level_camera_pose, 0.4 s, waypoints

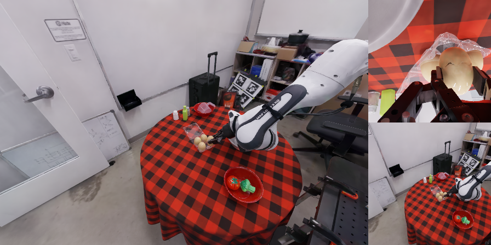R 127 563 536, -59 75 29, -55 -11 -83, 43. Camera 642, -3 63 78, 100 5 0
R532641384441575529445489417043

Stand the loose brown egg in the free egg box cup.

R531646386441574532445491417003
